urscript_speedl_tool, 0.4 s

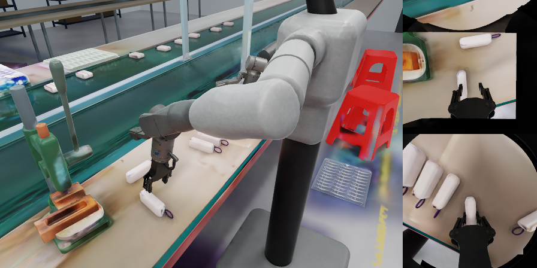R 149 613 1142, -29 96 -2, -7 0 100, 28. L -145 576 648, -20 96 22, 72 -1 70, 51. Camera 640, -1 52 85, 100 2 0

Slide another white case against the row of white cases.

speedl(in_tool([0.038, -0.019, 0.012, -0.20, 0.01, 0.68]), a=5) # right
rq_move(177) # right
speedl(in_tool([-0.014, -0.039, -0.005, 0.00, 0.00, 0.00]), a=5) # left
rq_move(73) # left
